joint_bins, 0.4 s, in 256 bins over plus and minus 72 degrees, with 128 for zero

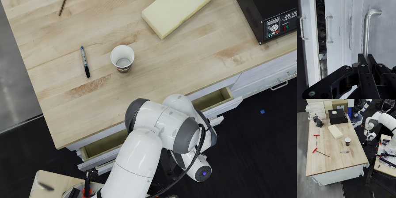R joints -10 71 -14 -116 118 130 -80, 386 -116 -254, 40 42 -82, 67 48 57, 8. Camera 92 -89 1525, 25 6 -97, 23 -97 0

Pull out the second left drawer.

126 128 127 127 127 126 126 0
